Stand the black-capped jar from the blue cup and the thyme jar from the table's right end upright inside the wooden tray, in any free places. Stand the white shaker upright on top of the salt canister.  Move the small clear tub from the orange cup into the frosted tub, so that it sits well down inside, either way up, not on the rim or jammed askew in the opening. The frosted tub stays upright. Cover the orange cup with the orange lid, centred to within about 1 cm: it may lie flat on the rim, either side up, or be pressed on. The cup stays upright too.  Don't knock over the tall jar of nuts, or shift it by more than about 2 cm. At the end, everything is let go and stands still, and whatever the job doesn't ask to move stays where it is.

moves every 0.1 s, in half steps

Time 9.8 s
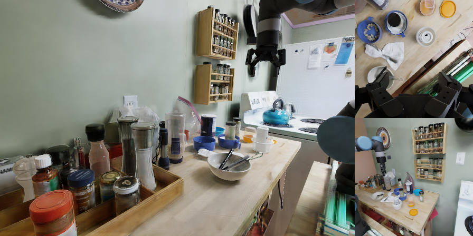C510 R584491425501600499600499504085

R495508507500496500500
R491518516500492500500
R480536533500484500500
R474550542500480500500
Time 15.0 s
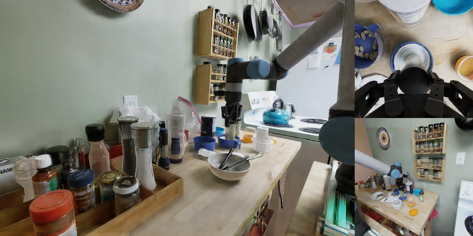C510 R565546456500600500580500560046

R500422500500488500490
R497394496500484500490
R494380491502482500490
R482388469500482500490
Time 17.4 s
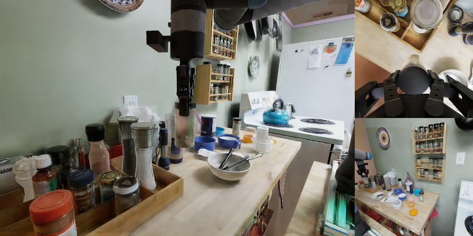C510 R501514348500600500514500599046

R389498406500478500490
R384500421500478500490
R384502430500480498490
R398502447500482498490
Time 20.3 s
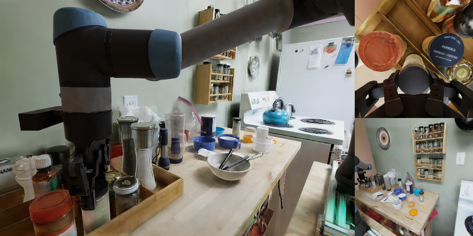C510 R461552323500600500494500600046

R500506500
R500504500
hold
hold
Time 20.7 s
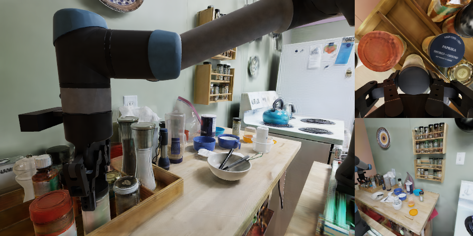C510 R461552323500600500494500600046

R500502500500500500514
R500502500500500500512
R500502500500500500512
R500502500500500500505
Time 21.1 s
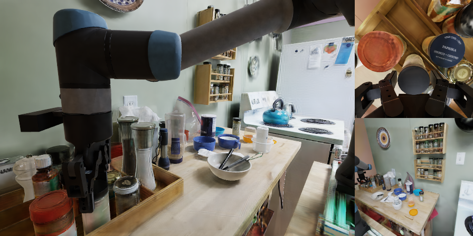C510 R461552323500600500494500600058

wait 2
R502488500
R502474500
R500442500
R498418498
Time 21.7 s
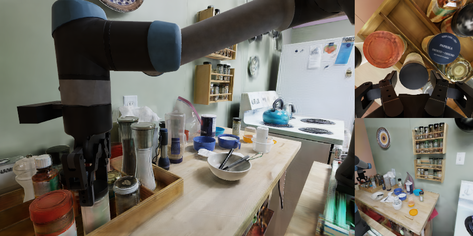C510 R461547323501600500494500600058

R511404504
R524406509
R558430525501504504500
R580452535501508504500
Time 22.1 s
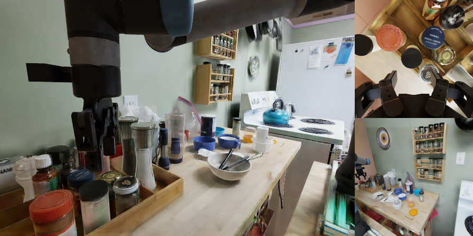C510 R467533325500600500495500600058

R612474549501512506500
R623478555501512506500
R631484565501512506500
R628484570501512506500
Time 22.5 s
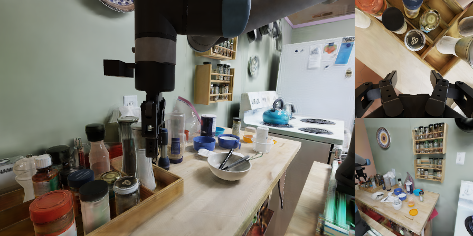C510 R490531335497600501503500600058

R624486579501514506500
R621488584501514506500
R615490593501514506500
R610492598501512506500
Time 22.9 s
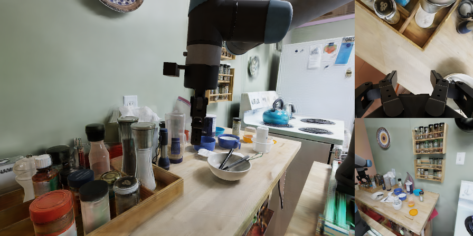C510 R512530351495600501512499599058

R604494603502512508500
R603496606502512508500
R603496608501514506500
R603496608501514506500
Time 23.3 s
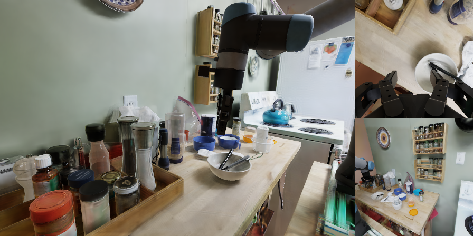C510 R532530370491600503520499598058

R603496606501514506500
R603498606503512505500
R603498606503512505500
R603498606501512506500
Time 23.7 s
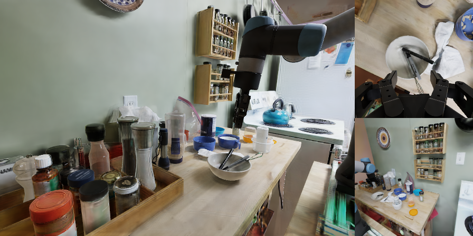C510 R550530390488599505528498596058

R605498605501514506500
R605498605501512504500
R605500605501512504500
R603500606501512506500
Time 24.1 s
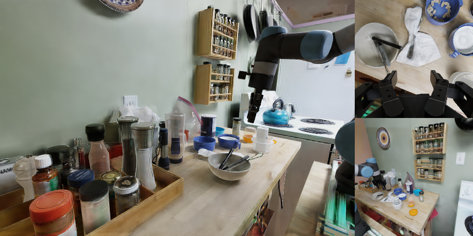C510 R569530410486599506535499594058

R603500606501514506500
R604500603501514506500
R602508600501512504500
R599516596501512504500
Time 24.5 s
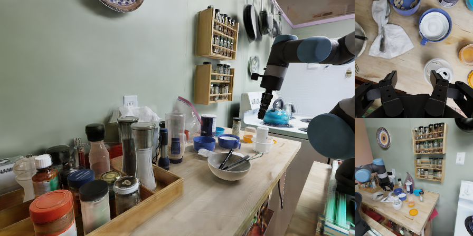C510 R588531429483598508543500590058

R581528580501510504500
R568534564501510504500
R544532538500506502500
R531526524
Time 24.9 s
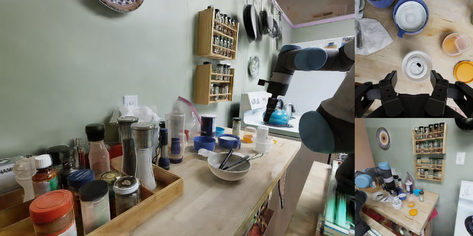C510 R600537440482598509548500588058

R512514510
R505508505
hold
hold
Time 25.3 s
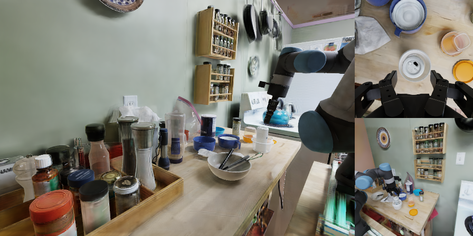C510 R601538441482598509548500588058

hold
hold
R495506503502500502516
R487514507502500502516
R481536508500500500514
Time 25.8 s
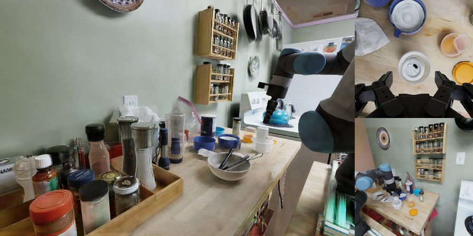C510 R599540442482598510548500588073

R479552506
R486560503
R494556501
R500542500
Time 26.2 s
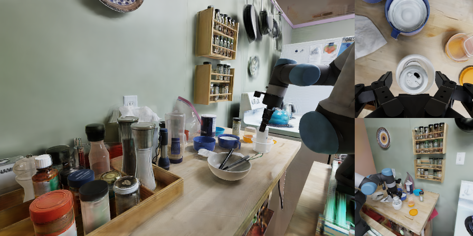C510 R597550442482598510548500588074

R500530500
R502512498
R502506498
hold
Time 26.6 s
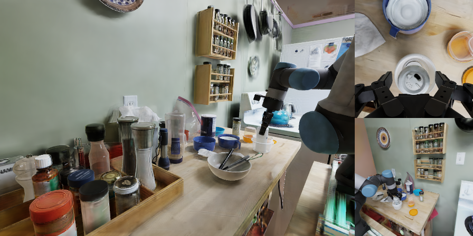C510 R597553442482598510548500588074

hold
hold
hold
R500500500500500500460
R500500500500500500460
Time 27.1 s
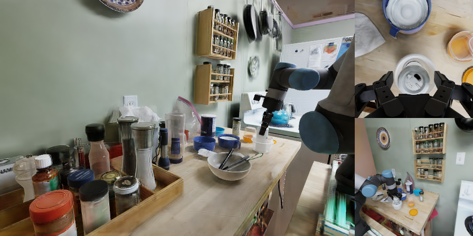C510 R597553442482598510548500588063

R500500500500500500460
R500500500500500500460
R500500500500500500460
R500500500500500500460
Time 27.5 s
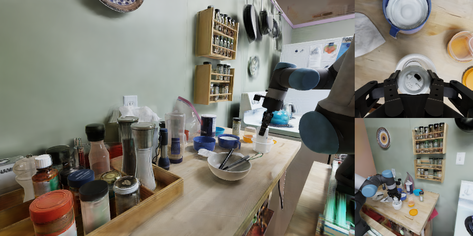C510 R597553442482598510548500588046

R500500500500500500460
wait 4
R500484500
R500470500
R500438502
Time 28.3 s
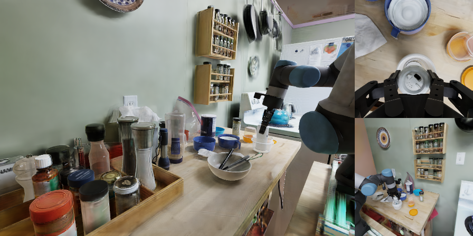C510 R597549442482598509548501588046

R500416502
R497386505
R493376507
R469384527
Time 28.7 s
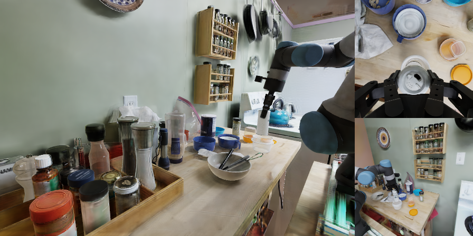C510 R596530443482598509548501588046

R445400542
R415416562
R400420571
R386442582
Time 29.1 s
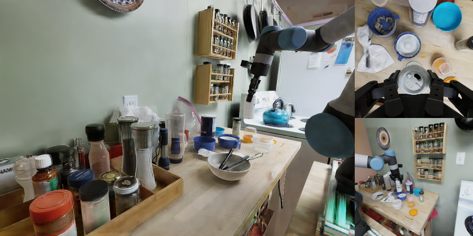C510 R581514454482598510548500588046

R380458585
R379484588
R379494588
R395502576
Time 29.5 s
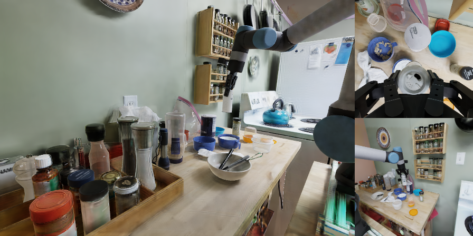C510 R560511470482598509548500588046

R411500565
R440500545
R455500531
R478500515
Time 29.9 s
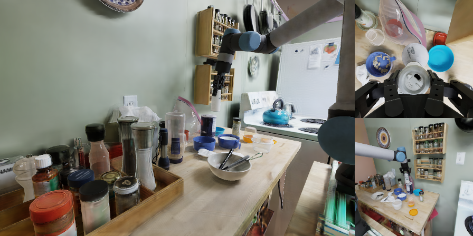C510 R549512477482598509548500588046

R489498508
hold
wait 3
R486502511
R473504520
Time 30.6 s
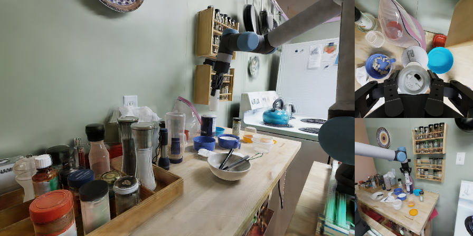C510 R547512479482598510548500588046

R466522523
R468534523
R480538514
R491530506
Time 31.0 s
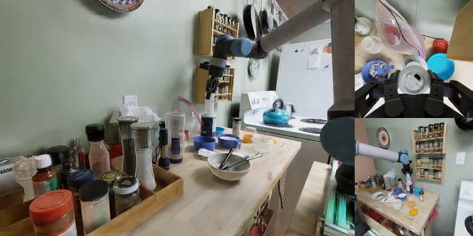C510 R542517482482598510548500588046

R498516498
R498508498
hold
hold
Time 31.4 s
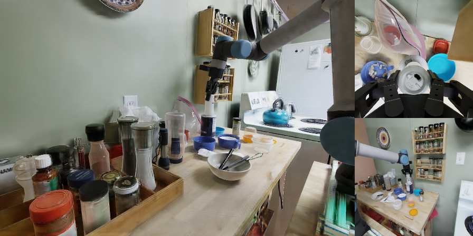C510 R542518482482598510548500588046

R500502500500500500520
R500502500500500500520
R500502500500500500520
R500502500500500500513
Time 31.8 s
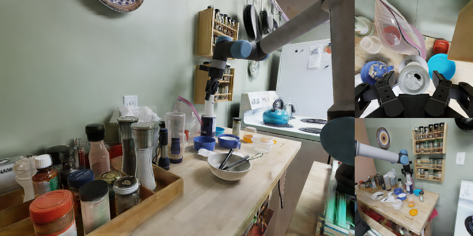C510 R542518482482598510548500588065

hold
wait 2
R504488497
R505474497
R511448494
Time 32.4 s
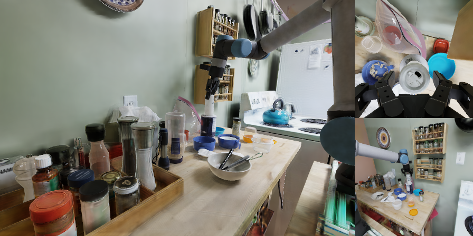C510 R543516482482598509548500588066

R516430491
R534436477500496500500
R546456466500492498500
R571482445499486494500
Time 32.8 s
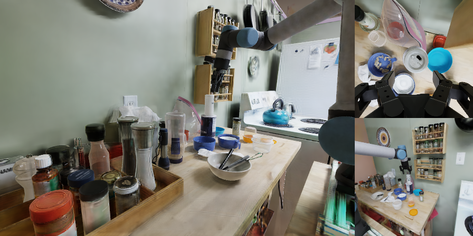C510 R549507477483598508545500589066

R586494430500480492500
R608512427500476492500
R618522438498474492500
R623546471498476490500
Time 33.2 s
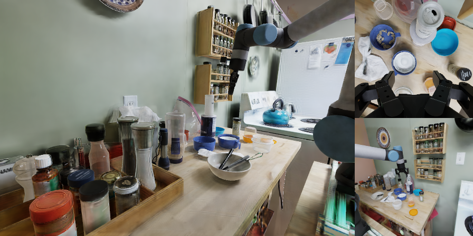C510 R568511465487599505531499595066

R620562498498474490500
R613578532498474490500
R607582546498474490500
R596590552498476488500
